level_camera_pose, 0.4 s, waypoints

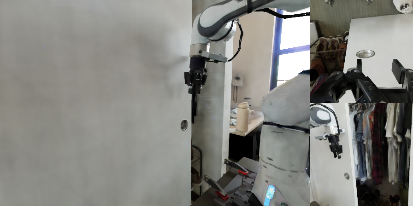R 198 26 631, -10 99 6, -85 -5 -53, 53. Camera 400, 0 12 99, 100 3 0
R549506408490599506415495447053

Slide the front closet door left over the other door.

R560496420465589530426494433000
